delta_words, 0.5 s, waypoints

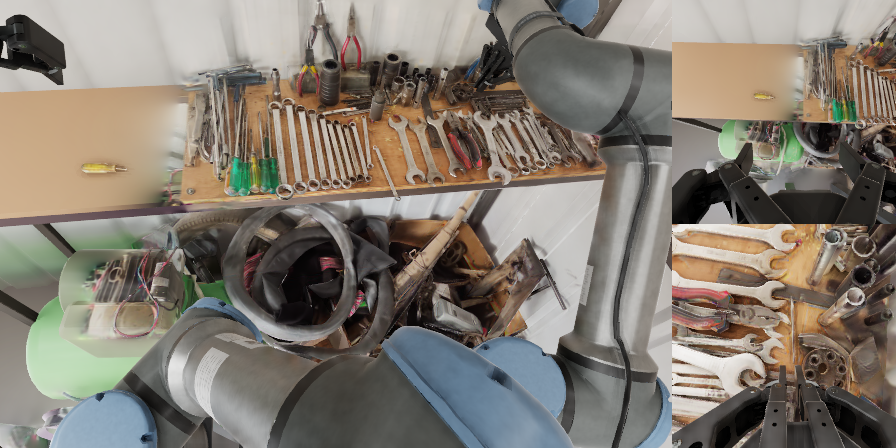R 435 680 875, -33 94 -11, -31 0 95, 11. L -342 328 383, -8 87 48, 98 -1 18, 88. Camera 757, 6 85 53, 100 -7 0

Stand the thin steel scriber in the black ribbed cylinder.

R down 16 away 5 tipright 1 close 1
